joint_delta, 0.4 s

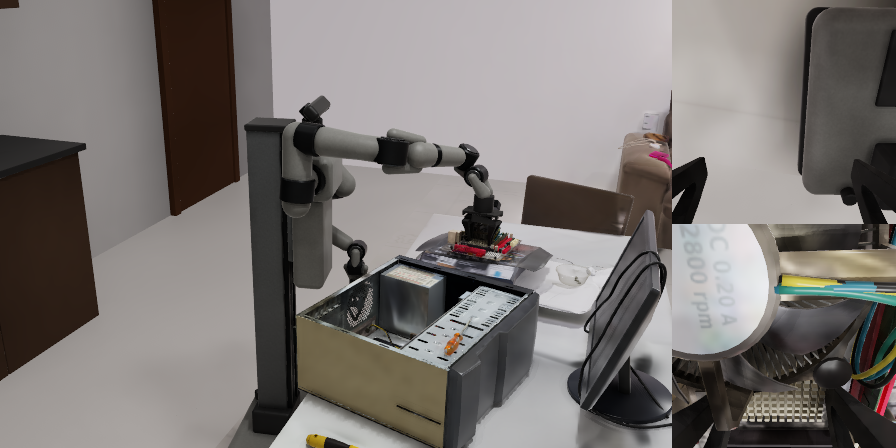R joints -88 9 -77 -73 28 72 -62, 523 -13 146, -2 -7 -100, 95 -32 0, 53. L joints 59 46 17 -128 36 61 7, 119 298 -279, 1 0 -100, 0 -100 0, 89. Torso joints 524. Base. Camera 472 -1926 879, -18 92 -34, 98 19 0

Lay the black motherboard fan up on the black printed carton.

R513500500500500500514459
